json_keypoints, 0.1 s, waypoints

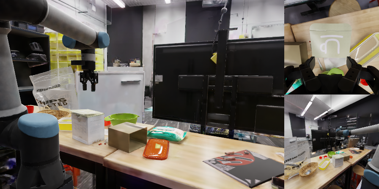R 419 158 290, 1 0 -100, 23 97 0, 70. Camera -403 -569 396, 89 43 -12, 43 -90 2
{"arm": {"points": [418.1, 157.9, 410.3, 408.9, 113.9, 290.4, 429.1, 201.3, 290.3]}}

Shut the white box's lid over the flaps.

{"arm": {"points": [426.5, 155.0, 421.1, 415.3, 103.7, 301.2, 438.9, 205.6, 301.0]}}
